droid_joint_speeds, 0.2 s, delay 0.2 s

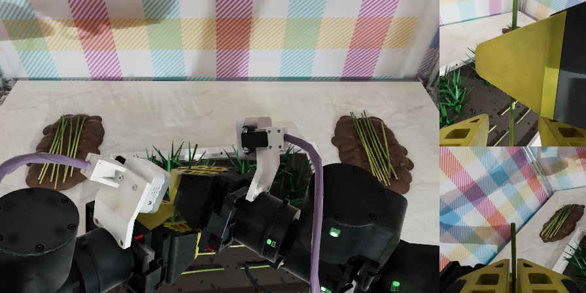R joints 61 69 36 32 5 36, 213 41 271, 57 82 -2, 67 -47 -58, 3. L joints -63 49 36 -10 -17 -16, 187 44 226, 65 -65 -38, -65 -74 15, 38. Camera -30 -1 585, 68 -1 -73, -1 -100 0

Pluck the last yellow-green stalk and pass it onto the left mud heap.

[0.00, 0.00, 0.00, 0.00, 0.00, 0.00, 0.99, -0.01, -0.01, 0.00, -0.02, 0.00, 0.00, 0.57]
